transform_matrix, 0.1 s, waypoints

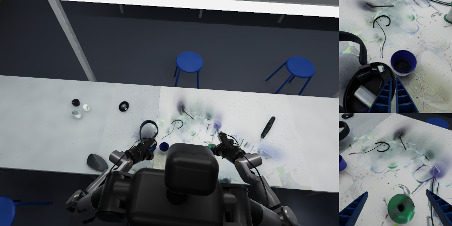R 381 -222 161, 59 45 -67, 61 -79 0, 100. L 332 142 93, 57 -51 -64, -65 -76 2, 6. Camera -90 28 1309, 49 3 -87, 10 -99 2
right matrix: 0.529 0.610 0.590 0.381 0.409 -0.792 0.453 -0.222 0.744 0.002 -0.668 0.161; gripper: 0.100
left matrix: 0.495 -0.652 0.574 0.332 -0.405 -0.758 -0.512 0.142 0.769 0.021 -0.639 0.093; gripper: 0.006

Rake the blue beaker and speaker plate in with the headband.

right matrix: 0.529 0.607 0.593 0.381 0.404 -0.795 0.453 -0.222 0.746 0.000 -0.666 0.161; gripper: 0.101
left matrix: 0.523 -0.591 0.614 0.423 -0.374 -0.807 -0.458 0.213 0.766 0.010 -0.643 0.087; gripper: 0.000
